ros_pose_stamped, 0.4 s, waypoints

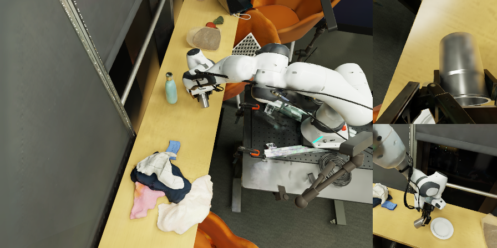R 578 -187 88, -21 16 -96, 92 36 -14, 56. Camera 520 635 1394, 9 -44 -89, -99 -17 -1
pose: {position: {x: 0.5785, y: -0.1875, z: 0.0877}, orientation: {x: -0.565, y: -0.814, z: -0.008, w: 0.133}}
gripper: {position: 0.0558}

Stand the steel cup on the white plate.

pose: {position: {x: 0.6087, y: -0.2728, z: 0.1042}, orientation: {x: -0.541, y: -0.810, z: 0.176, w: -0.140}}
gripper: {position: 0.0164}
